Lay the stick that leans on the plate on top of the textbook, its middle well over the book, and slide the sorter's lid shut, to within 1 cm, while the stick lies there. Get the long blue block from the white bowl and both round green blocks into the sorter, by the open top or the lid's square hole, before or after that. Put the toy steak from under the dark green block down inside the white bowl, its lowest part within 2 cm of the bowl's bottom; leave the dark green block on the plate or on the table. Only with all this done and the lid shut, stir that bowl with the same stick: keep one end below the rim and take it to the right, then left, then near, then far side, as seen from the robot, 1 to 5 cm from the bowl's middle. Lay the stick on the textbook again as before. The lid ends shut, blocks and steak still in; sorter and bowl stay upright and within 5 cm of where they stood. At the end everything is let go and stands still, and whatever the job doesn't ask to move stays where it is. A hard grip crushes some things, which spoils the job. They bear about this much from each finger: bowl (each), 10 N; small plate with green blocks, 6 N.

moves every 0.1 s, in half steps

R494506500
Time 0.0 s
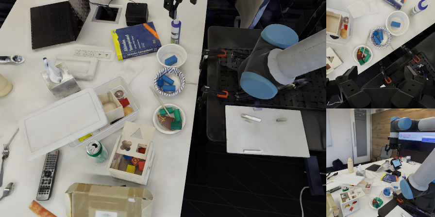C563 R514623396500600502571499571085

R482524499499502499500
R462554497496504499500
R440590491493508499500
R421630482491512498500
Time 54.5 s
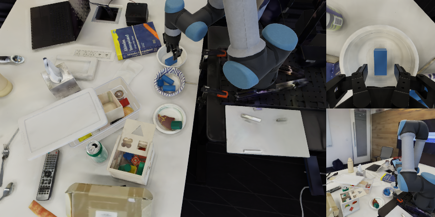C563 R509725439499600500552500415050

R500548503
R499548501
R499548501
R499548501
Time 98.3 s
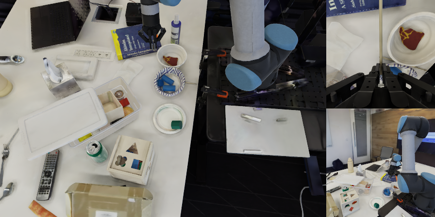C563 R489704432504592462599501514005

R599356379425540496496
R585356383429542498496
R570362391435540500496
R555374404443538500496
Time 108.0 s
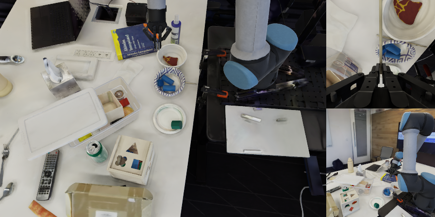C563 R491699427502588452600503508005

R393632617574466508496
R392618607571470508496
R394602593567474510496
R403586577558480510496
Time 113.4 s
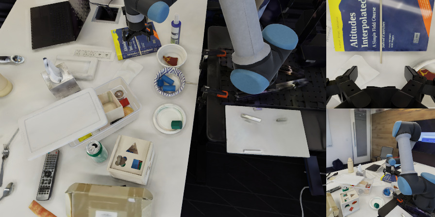C563 R469714448500600500596500528085

R500480500
R500488500
R501492499
R501494499
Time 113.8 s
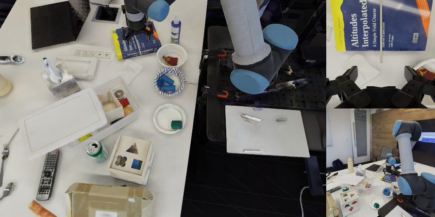C563 R469712448500600500596500528085

R501494499
hold
hold
hold
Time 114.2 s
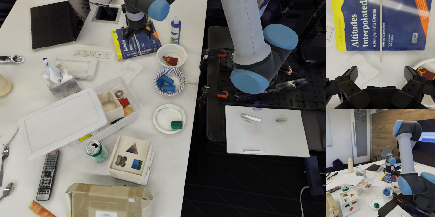C563 R469711448500600500596500528085

hold
hold
hold
hold
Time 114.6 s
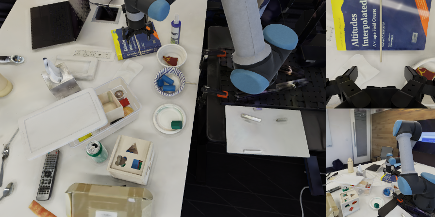C563 R469711447500600500596500528085

hold
hold
hold
hold
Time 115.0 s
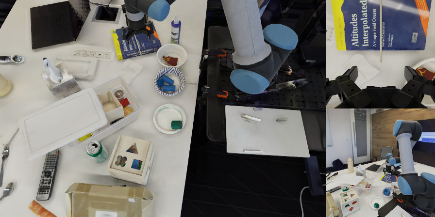C563 R469711447500600500596500528085

hold
hold
hold
hold
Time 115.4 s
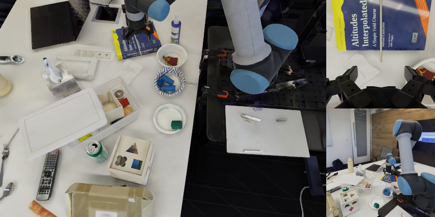C563 R469711447500600500596500528085

done
